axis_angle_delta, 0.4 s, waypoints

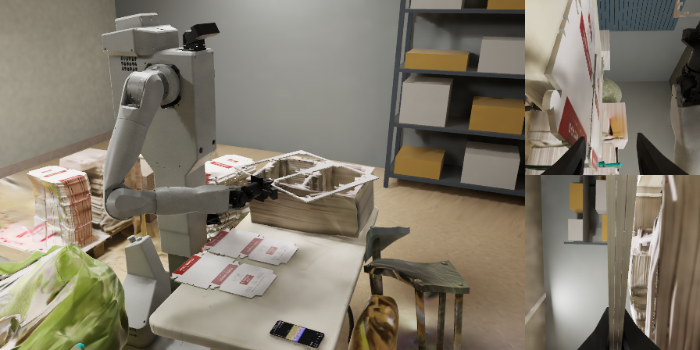R 400 57 282, 37 93 3, 3 2 -100, 6. L 134 94 53, 83 -56 2, -2 0 100, 40. Camera 1015 -1711 997, -33 88 -34, 94 35 0

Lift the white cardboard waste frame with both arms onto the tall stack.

right position: 5.8 11.3 -0.2; rotation: -0.06 0.04 1.00 22.3; gripper: 0.0
left position: 0.0 -0.3 -0.8; rotation: -0.29 0.85 0.45 0.7; gripper: 4.0
